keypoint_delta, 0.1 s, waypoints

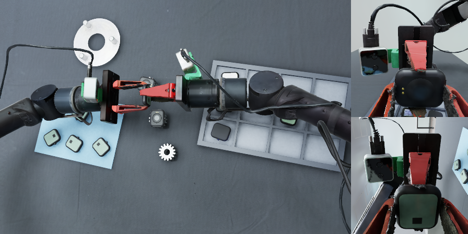R -195 669 149, -100 1 3, 1 100 0, 37. L -213 673 153, 99 -13 -2, -2 0 -100, 43. Camera 852, -21 97 15, 98 21 0

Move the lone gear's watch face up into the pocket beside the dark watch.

R499500501500511499499486499 L500498500500499511500499485
